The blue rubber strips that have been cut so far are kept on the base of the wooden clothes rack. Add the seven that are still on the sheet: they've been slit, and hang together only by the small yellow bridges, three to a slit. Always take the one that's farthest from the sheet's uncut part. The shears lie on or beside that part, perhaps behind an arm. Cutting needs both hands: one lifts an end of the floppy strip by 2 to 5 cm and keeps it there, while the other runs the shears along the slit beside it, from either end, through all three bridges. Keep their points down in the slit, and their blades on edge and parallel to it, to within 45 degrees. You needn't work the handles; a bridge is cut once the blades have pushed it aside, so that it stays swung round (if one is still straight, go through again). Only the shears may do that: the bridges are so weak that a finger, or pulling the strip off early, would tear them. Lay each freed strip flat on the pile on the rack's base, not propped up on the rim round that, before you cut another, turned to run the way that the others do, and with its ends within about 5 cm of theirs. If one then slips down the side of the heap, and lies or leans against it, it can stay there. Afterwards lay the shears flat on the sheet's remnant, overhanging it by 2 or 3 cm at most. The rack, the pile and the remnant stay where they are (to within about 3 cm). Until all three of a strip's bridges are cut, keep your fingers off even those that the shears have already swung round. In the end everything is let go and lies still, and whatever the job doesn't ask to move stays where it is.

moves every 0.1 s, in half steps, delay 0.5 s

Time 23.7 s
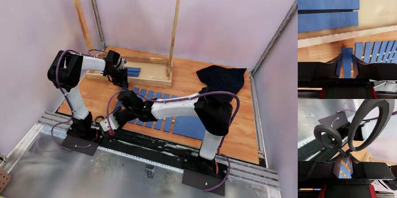C550 R450674360415552497456432558026 L464697439540583540591469473036

R504502525
R505502524
R502504514
R498506499
R496504492
R498504496
R499502504
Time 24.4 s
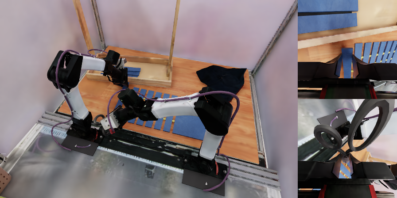C550 R451674362414552499458431559026 L464696440540582540591469473036

R499502504
R500502503
hold
R501504498
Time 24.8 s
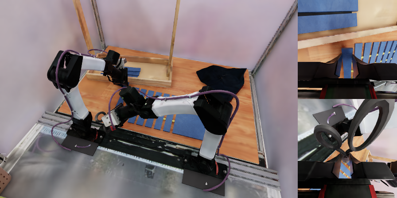C550 R452674365414552500459431560026 L464696440540582540591469473036

R499502504
R499500512
R499500512
R501500508
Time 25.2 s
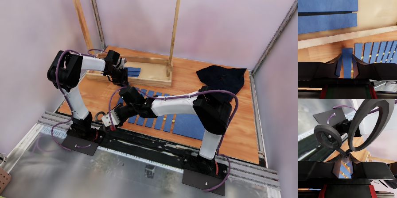C550 R451673365414551499458431559026 L464696440540582540591469472036

R501502506
R502504504
R500502510
R501502516
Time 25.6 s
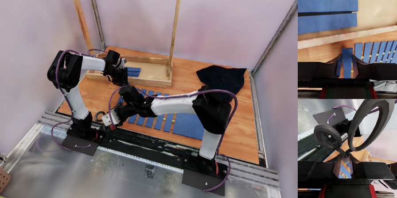C550 R451673365414552498457431559026 L464696440540582540591469472036

R500502520
R500502523
R502502524
R505502524
R503502520
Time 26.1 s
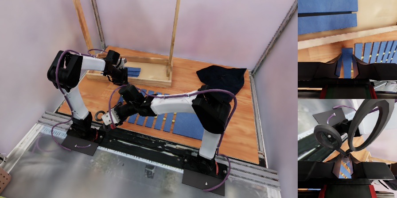C550 R451673366414552497457432559026 L464696440540582541591469472036

R504502515 L502502497
R500502510 L502502497
L502502497
R502500507 L502500497
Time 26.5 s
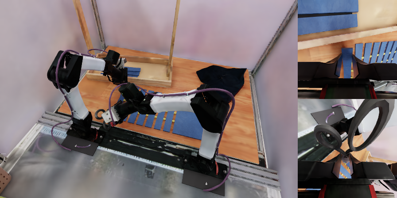C550 R451673368414552497457432560026 L464696440540582541591470472036

R506500512 L502500497
R511500516
R512502517
R513502512
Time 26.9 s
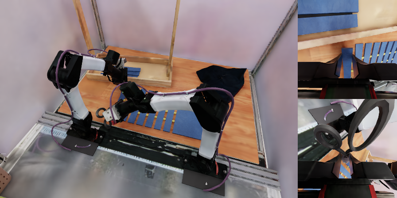C550 R451674370415552497457432559026 L463696440540582541591470472036

R511502508
R509504502
R506504495
R504504491
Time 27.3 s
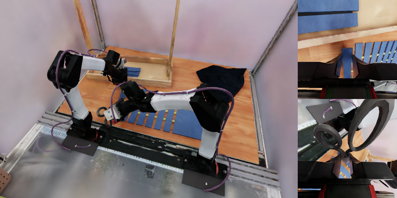C550 R452674372415552499457431559026 L464696440540583540591469473036

R501504488
R501504488
R503504490
R502504491
